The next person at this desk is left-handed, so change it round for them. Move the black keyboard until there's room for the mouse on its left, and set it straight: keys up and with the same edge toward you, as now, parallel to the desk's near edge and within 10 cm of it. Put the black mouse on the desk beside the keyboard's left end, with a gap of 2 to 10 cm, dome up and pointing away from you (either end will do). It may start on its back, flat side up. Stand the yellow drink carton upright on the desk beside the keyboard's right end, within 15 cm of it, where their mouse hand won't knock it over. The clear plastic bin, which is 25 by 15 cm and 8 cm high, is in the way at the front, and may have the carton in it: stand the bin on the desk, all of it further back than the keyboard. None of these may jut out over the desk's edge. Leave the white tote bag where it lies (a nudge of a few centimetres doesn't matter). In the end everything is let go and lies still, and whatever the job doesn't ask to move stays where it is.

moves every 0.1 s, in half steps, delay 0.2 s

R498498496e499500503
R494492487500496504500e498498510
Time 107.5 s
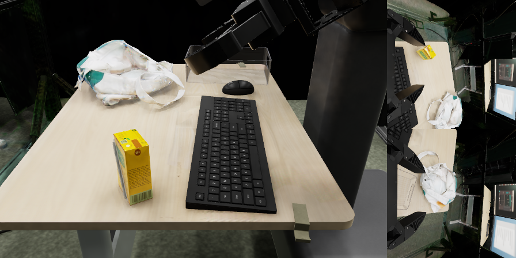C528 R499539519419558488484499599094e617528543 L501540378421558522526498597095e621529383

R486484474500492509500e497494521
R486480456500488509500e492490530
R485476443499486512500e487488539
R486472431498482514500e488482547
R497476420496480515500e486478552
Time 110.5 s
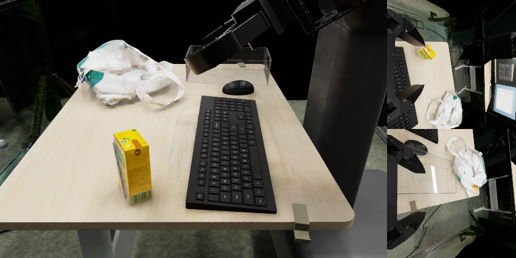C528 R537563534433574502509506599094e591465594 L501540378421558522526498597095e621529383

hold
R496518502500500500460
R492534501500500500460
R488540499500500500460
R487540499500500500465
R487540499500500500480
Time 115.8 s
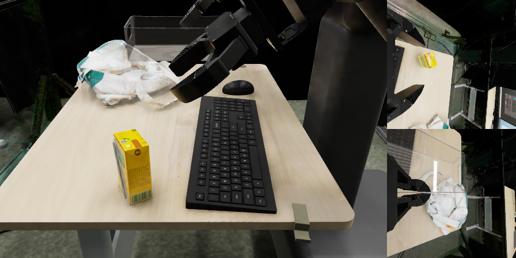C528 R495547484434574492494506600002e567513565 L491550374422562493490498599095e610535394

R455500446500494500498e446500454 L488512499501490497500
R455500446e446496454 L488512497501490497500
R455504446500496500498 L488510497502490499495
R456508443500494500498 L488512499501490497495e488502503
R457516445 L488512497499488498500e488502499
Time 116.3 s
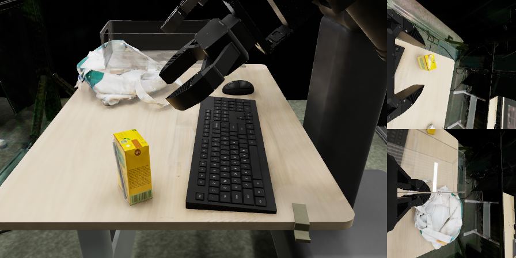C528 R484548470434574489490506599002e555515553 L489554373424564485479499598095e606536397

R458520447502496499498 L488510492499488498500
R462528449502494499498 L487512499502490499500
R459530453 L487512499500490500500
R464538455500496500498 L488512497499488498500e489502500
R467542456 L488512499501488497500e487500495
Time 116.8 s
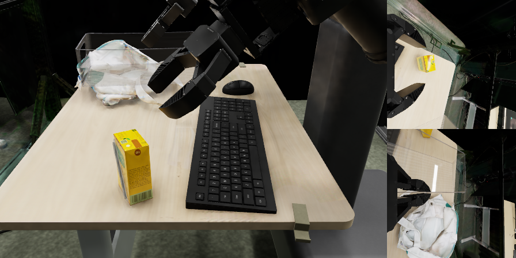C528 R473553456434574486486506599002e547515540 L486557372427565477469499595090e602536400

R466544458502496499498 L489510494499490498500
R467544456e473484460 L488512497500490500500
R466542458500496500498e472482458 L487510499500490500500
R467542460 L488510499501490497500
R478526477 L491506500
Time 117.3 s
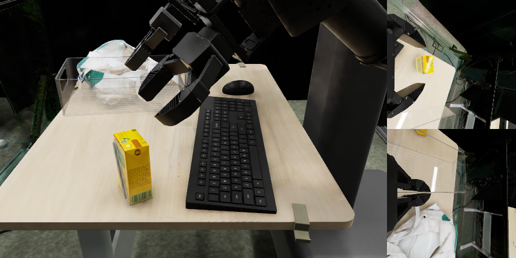C528 R465564444435574484482506598002e542514529 L484560371431566469459500591090e600537401

R485524481 L493504499500496500500
R482528480500498500498 L496504500e502498479
R486532478e486486474 L495504502500496500500e502498475
R489520490e486486484 L498506496
R491516495 L498506501
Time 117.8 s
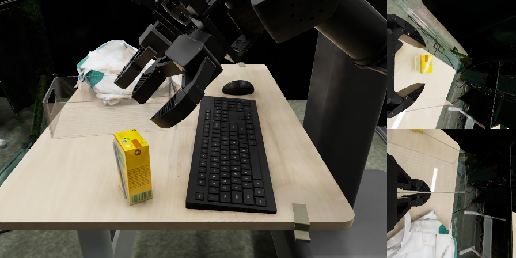C528 R460572437435574482480506598002e540513521 L482561370433566466454500589090e598537400

R496518495
R498518495 L498502501502498499500e504496470
R498516496 Le505496463
R500512496 L500506496
R498512496
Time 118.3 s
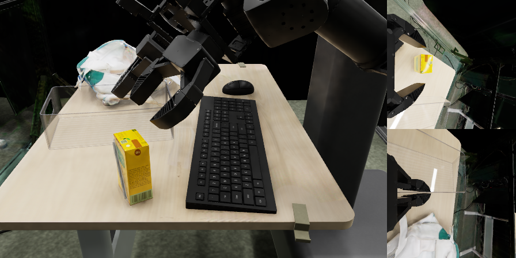C528 R458576436435574483480506598002e539512519 L481561371434567465453500588090e598536396

R500510496e492490497
R500510496e490490498 L500502500500496500500e507492457
R496508500 Le507490448
R497504499500498500527 L503506497
R498500496500498500527
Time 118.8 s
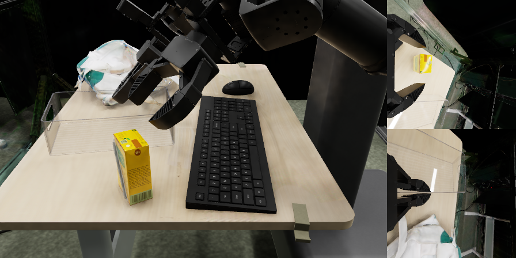C528 R458579436435574483480506598002e538511518 L481562370434566464452500588090e599536392

R499500498500500500522
R502502499501500497509 Le504492470
Le503494472
L502504499
hold
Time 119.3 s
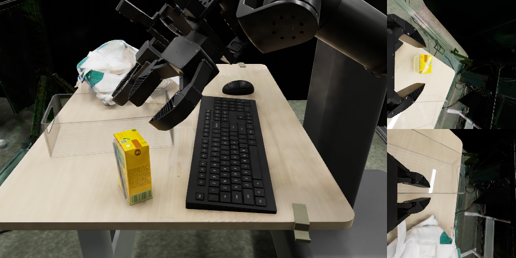C528 R458579436435574482480506598027e538511517 L481562370435567464452500588090e599535388

hold
hold
hold
hold
hold
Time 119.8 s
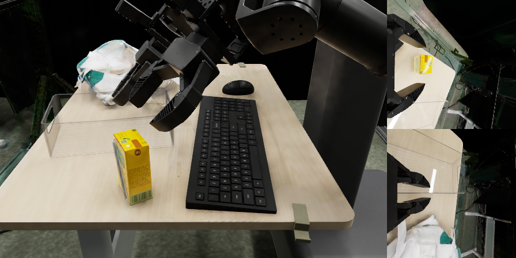C528 R458580436436575482480506598027e538510517 L481562370435567464452500588090e600535387

hold
L497516497
L492534493
L491546491499502498500
L490546492e503490468
L491546491e502490466
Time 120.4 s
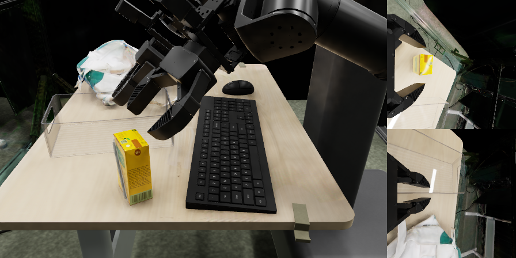C528 R458580436436575482480506598028e538510517 L480566369434567464452500588090e600534385

L492546493
L497528497499502498460
L497508499500502500460
L497496499501500502460
L499498498500500500460
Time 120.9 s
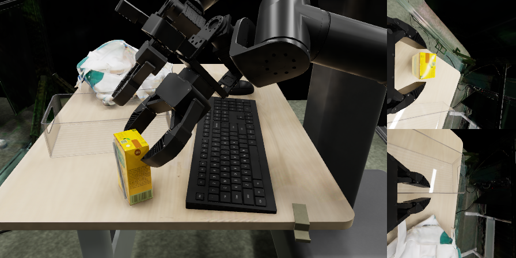C528 R458580436436575482480506598028e538510517 L478576368435567465453501588075e600533381

L499498498500500500460
L499498498500500500460
L499500498498500501460
R505484502 L499490498
R510466502 L500482500
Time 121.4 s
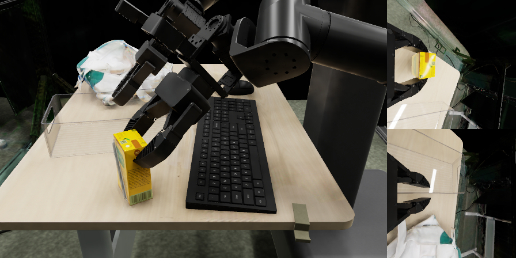C528 R458580436436575482480506598028e537510518 L478576368434567465453500588061e600533380

R512446501e485484531 L498460501
R516436501e484480533 L496442500
R514442502 L490426498e483496486
R515454500 L492422497e478496486
R506474499 L492448497
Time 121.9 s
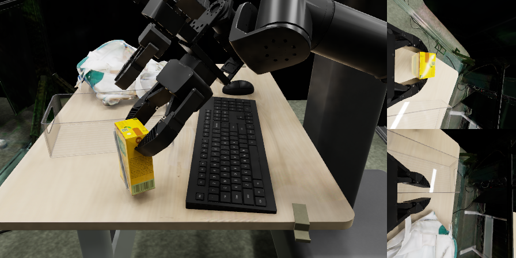C528 R461569437436575483480506598028e535508522 L479569368435568465453501588061e599533380

R501490497 L493476499
L496494502
L496494500
L496494500
L496494500
L496494502
L498496501
hold
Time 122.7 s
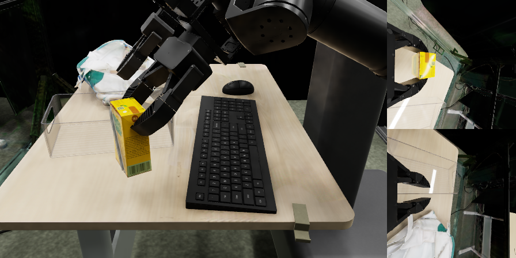C528 R462564437436575482480506598028e535507524 L478561367435567465453501588061e597532378

hold
hold
R504496514500498500500 L506480519500508500490
R508492527502494499500 L515462537500514500490
R509488535502492499500 L520460548500518500490
R509482533502492499500 L522468554499522498490
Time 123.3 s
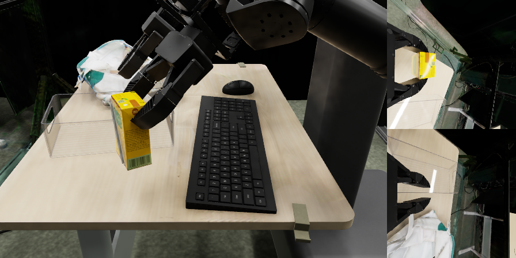C528 R463564439436575482479505598028e535506527 L479558371433567467457500590061e597532378

R507482534501492497500 L526480558499524498490
R507482534501492497500 L527486560500524500490
R508482536502494499500 L529498568500524500490
R509482533502494499500 L530502570499524498490
R509484533501492497500 L531506569499526498490
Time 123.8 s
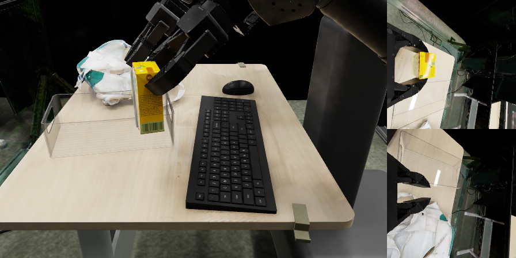C528 R466561449440577479472504596028e535504538 L484551385428566482475500597061e600531376

R507482534501492497500 L529504568500526500490e521488477
R506482537502492499500 L530504566499526498490
R508482536502492499500 L531504567499526498490
R508484536502494499500 L531504567499526498490
R507484534501492497500 L531504567499526498490
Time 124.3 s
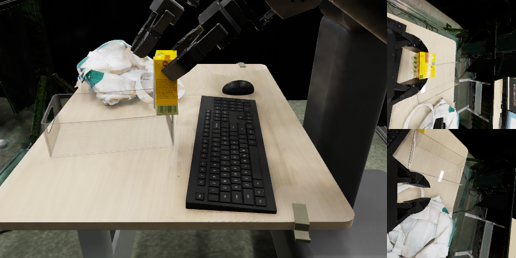C528 R468558458443579477465502594028e536499548 L491551403425567498498500600061e605528372

R509486535501492497500 L529504568500524500490
R506484537502494499500 L529504568500524500490
R509486535502492499500 L531504569499526498490
R508484536502492499500 L531502567499526498490
R508486538501492497500 L526500567500526500490
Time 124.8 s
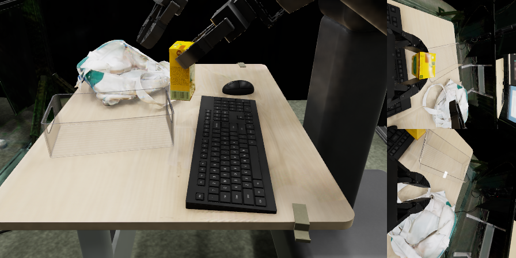C528 R471555468447581475459501591028e539495557 L498551420427567515521500598061e605526368

R508486536501492497500 L526500567500526500490
R506486537502494499500 L528500566498526501490
R508488536502492499500 L529500568498526501490
R508490538502492499500 L529502568500526500490
R507488539502494499500 L527500569500526500490
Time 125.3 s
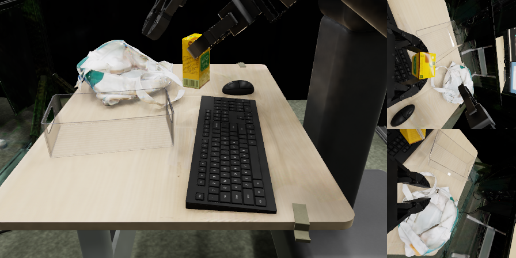C528 R474552478450582472452501588028e542489565 L505551438433567531543501590061e600526366

R508488538502492499500 L528500566500524500490
R507490539502492499500 L527500569500524500490e457498497
R507490539504492498500 L527500569500526500490e451496498
R507490539503492497500 L525502565500526500490
R507490539502492499500 L527502565498526501490
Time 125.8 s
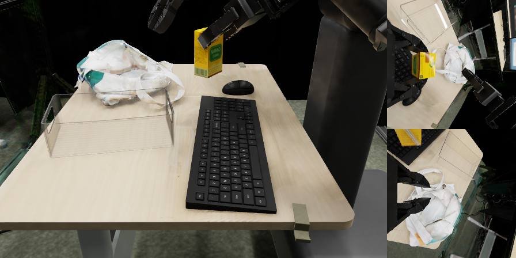C528 R477550488454584470446500584028e546484573 L512551455441567546562500578061e592526366

R505492540502494499500 L528502566498524501490
R508494538504494498500 L526502567500524500490
R507492539504492498500 L526504567499526498490e444498517
R508494538502492499500 L525508565499526498490e441494516
R505494540502492499500 L525508565500524500490
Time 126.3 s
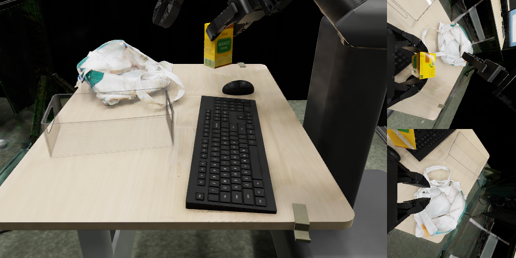C528 R480549498459586470440500580028e551479578 L519552473453567558578500562061e581527370

R509496540501492497500 L525512565498524501490
R507494539502494499500 L528516566500526500490
R507496541504494498500 L526522563500524500490
R508496538504492498500 L525524561498524501490
R508498538504492498500 L526526563498524501490
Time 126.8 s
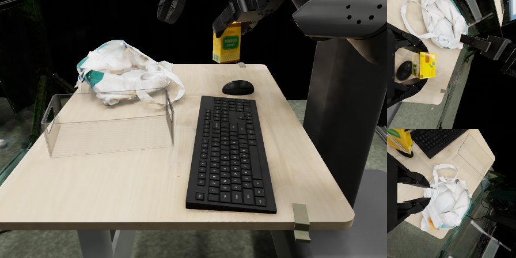C528 R482548508463587468435500576028e557475583 L526554490468567567590500543061e569526376

R511500539501492497500 L524526562500522500490
R511500539501492497500 L525530561500522500490
R509500540504492498500 L525530559498524501490
R511500539504492498500 L525530561498524501490
R511500539503492497500 L520528559498522501490
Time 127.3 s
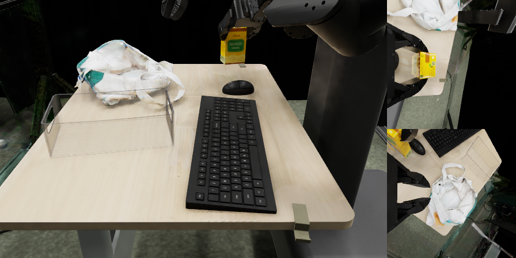C528 R485548519467589467429500570028e562471587 L533561506483566573597500523061e559524383

R506500524 L513518534499512498490
R505500520502498499500 L510520526500510500490
R506502524502496499500 L511526530500512500490
R506500524502496499500 L514526531498512501490
R503500512 L506516519498506501490
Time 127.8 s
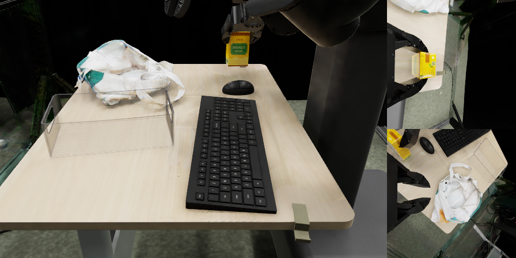C528 R487548526471590468425500567028e566469589 L538566517494566575600500508061e553522391

R501500508500498500500 L502516510
R502502510499496498500 L501522506500502500490
R503502512 L502522504
R500500511 L502518504
R500500509 L502514504
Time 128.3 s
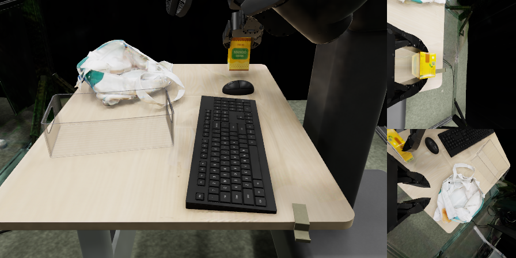C528 R488548530473590467423500564028e569468590 L539571521497567574600501503061e551522395

R501500506502498499500 L503514503
R501500506 L503512503499502498490
R501500506 L503512503
R501502506 L502510504
L501508502500500500527
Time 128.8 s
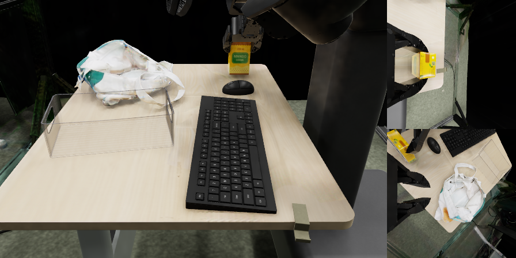C528 R488548532473591468423500564028e570467590 L539574521498567574600500502061e551522395

L501504502500500500527
L502502499500500500525
L501506497500500500511
L501506497
L503508497
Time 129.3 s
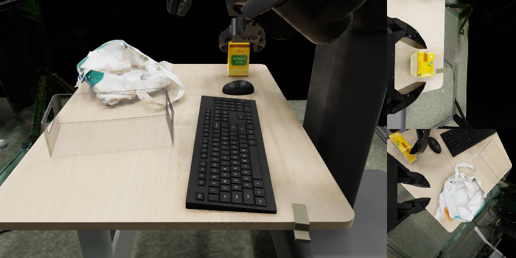C528 R488548532473591468423500564028e570467590 L539575522498566575600501502086e551522395

L501506497
L501504497
hold
hold
hold
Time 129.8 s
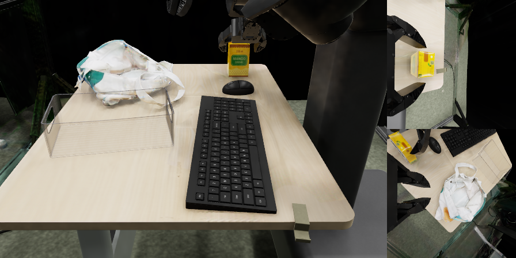C528 R488548532473591468423500564028e570467590 L539575522498567575600501502088e551522395

hold
L500470491
L502440479
L492428473498510505500
L490440467495520509500
L486472469493528510500
L491502471490532511500
L486516469489532514500
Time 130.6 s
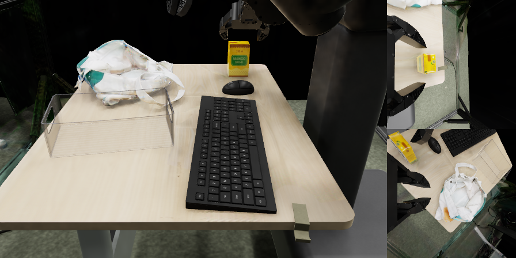C528 R488548532473591468423500564028e570467590 L540564515505569572600502491088e545516391

L487516471491534513500
L486518469488534512500
L486518469488534512500
L488516473489534514500
L487516471489532514500e479468507
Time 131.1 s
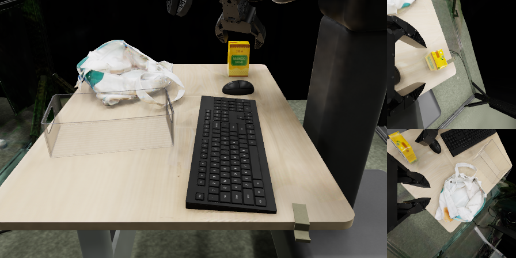C528 R488548532473591468423500564028e570467590 L539568507519577561591509460088e535504389

L489516472490534511495e482474508
L489516472489534509495
L488516473488534512495
L488516473491534513500
L489516472490534511500
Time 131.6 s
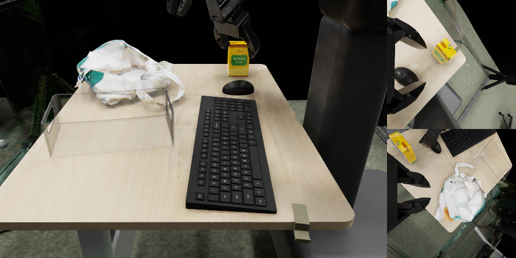C528 R488548532473591468423500564028e570467590 L537572499529585545573511433084e529495391

L489518470488532512500
L488516473490534511500e494492516
L489516470490534511500e496496515
L490516474490532511500
L493516475489532509500
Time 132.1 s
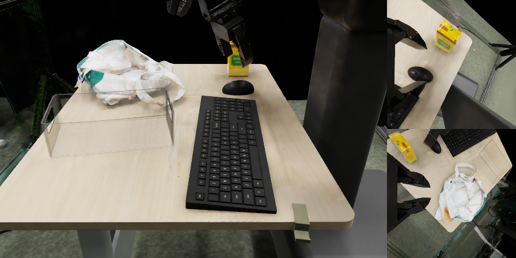C528 R488548532473591468423500564028e570467590 L536577492531591526547509412082e526490396

L491508484494520507500
L492508486494516507500e502508505
L493508485494518507500e503512507
L500508491497516503500
L499504492497514503500
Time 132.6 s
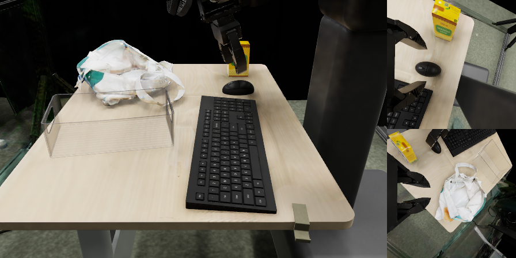C528 R488548532473591468423500564028e570467590 L534580486529595512525505403082e525489399

L496504491495514504500
L494504492495512504500
L494504492495512504500e505514502
L493504490497512503500e508520499
L502502499500506500500
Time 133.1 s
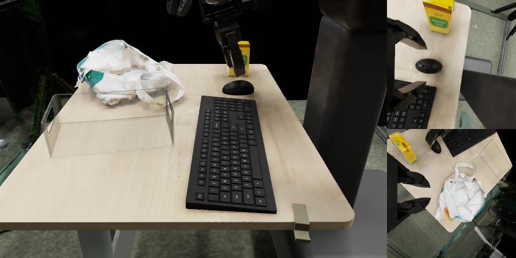C528 R488548532473591468423500564028e570467590 L534582483527596505513501401082e525489402

L497500499
hold
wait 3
L502512504501502502494
L504526505501500502494
L508536503500500500493
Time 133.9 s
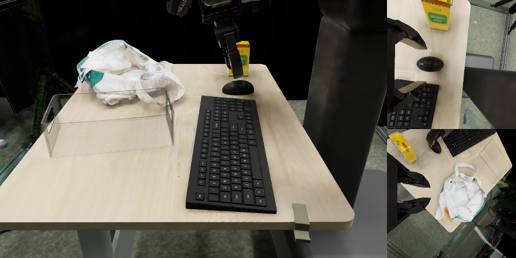C528 R488548532473591468423500564028e570467590 L533583482526597503509501400082e526492402

L507538501499500498495e517536508
L508536503e520538506
L511534506
L506518504500500500460
L503506501500500500460
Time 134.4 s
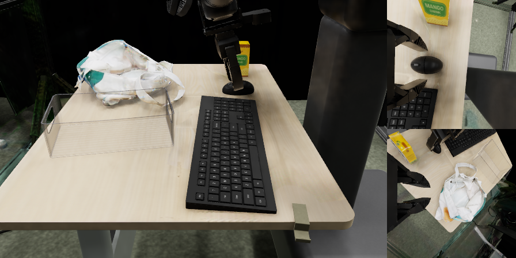C528 R488548532473591468423500564028e570467590 L534591483526597503509501400074e529498404

L500500500500500500460
L500500500500500500460
L501500502500500500460
L501500502500500500460
L500494500
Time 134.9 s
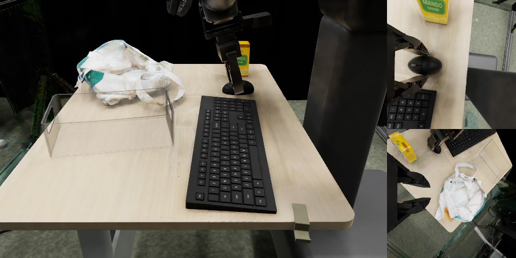C528 R488548532473591468423500564028e570467590 L535593483526597503508500400054e529499404

L499486498
L500476500e504506485
L499468503e503506483
L504460505
L502452504
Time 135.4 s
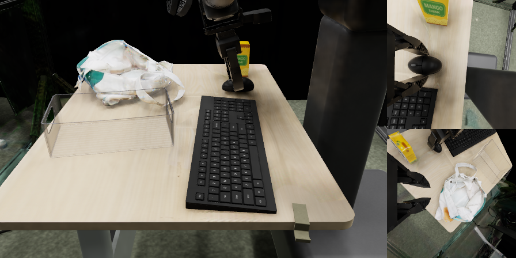C528 R488548532473591468423500564028e570467590 L534590483525597502508500400054e529499403

L497468503
L496488502
hold
hold
hold
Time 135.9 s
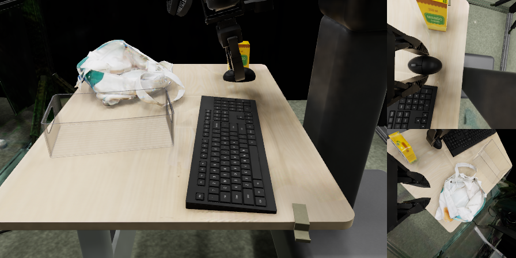C528 R488548532473591468423500564028e570467590 L535583483526597503508500400054e529498400

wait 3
R505504491502496499514 L502500486500488500490
R510510482504494498514 L505500472500476500490
R514512472504492498518 L510502460502470499490
R515512471504492498512 L515502456502466499490
R517512470505492498508 L515502451502464499490
R517512470505490498500 L516500453502464499490e538522430
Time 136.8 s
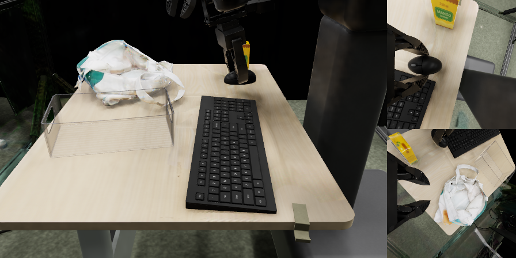C528 R490550529475592469421499561044e568468589 L535583476524597507527500404054e531499391

R515510469505490498500 L516500453502464499490e542522433
R515510469505492498500 L518500452502464499490
R514510467504492498500 L514500454502464499490
R515510469505490498500 L514500454502464499490
R515510471505490498500 L513502452500464500490
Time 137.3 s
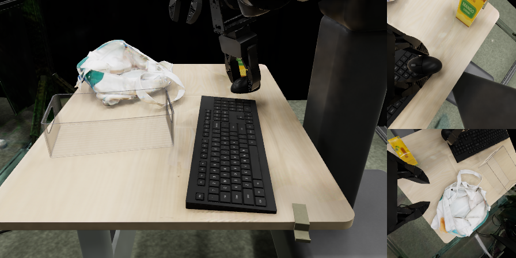C528 R494553522479594472417498555049e563471587 L537583463520597515558501419054e540502373

R515508469504490500500 L513502452500464500490
R515510471506492499500 L514500454502462499490
R516510468505492498500 L514500454502462499490
R515510469505490498500 L516502453501464497490
R515510471505490498500 L515502451501464497490
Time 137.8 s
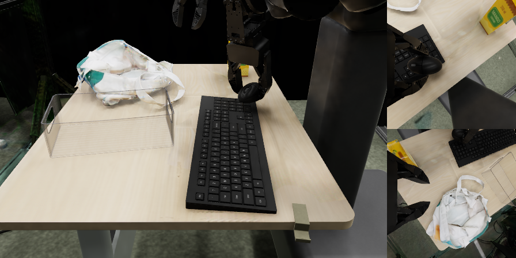C528 R497556515483595475413497549049e557473584 L539584450513597522583501444054e552503360

R515510471504492498500 L513502452500464500490
R515510471504492498500 L515502451500462500490
R517510470505490498500 L516500453502462499490
R517510470505490498500e469494479 L513500452502464499490
R515510471505492498500e469490479 L513502450501464497490
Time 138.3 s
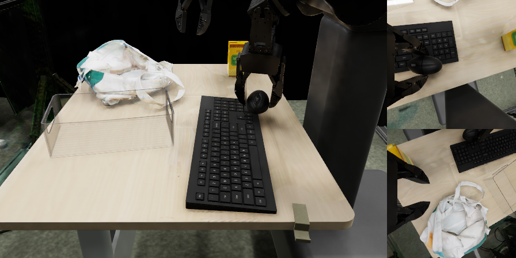C528 R501558508487597479409497542049e551476579 L542584437505597525597501476054e566503350

R509510476506492499500 L513502450499462498490
R513510475505492498500 L513502450500462500490e572502480
R514510474505492498500 L513500452502462499490e578500482
R512512473505492498500 L515504447501462497490
R514512474505492498500e468486473 L512502449500462500490
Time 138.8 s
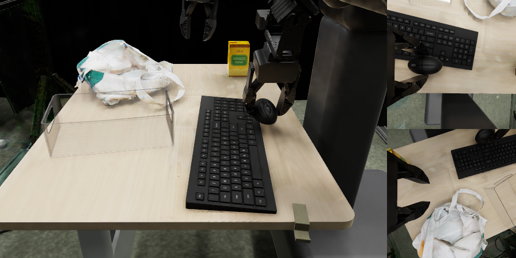C528 R505561501490598482406497535049e544476573 L544584424496597526600501510054e582503343

R514514474505492498500e468480473 L511502447500462500490
R508512479506492499500 L514502448499462498490
R512514477506492499500 L513504446499460498490
R513514476505492498500 L514504450500460500490
R514516474505492498500e472486467 L515504445500462500490
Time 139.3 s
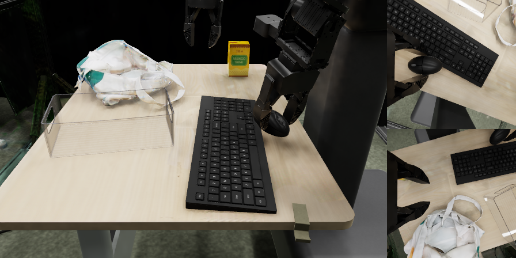C528 R508564494493599486404497528049e537475566 L546584410488597523590501543054e601502342

R513518476505492498500e472480467 L517504446501462497490
R509516481506492499500 L513502446499460498490
R511518480505494498500 L513502446499460498490
R512518477505494498500 L511502447500462500490e564502535
R512520479505494498500e477488464 L512502444500462500490e558502535
